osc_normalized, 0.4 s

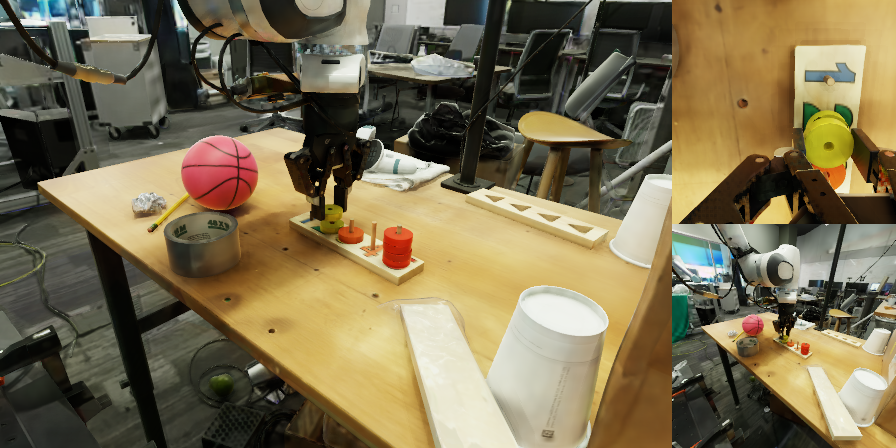R 559 14 48, -1 0 -100, 100 -4 -1, 35. Camera 148 -384 305, 65 61 -44, 69 -72 2

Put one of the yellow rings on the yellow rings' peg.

[0.001, 0.003, -0.004, 0.000, 0.000, 0.000, 0.99]
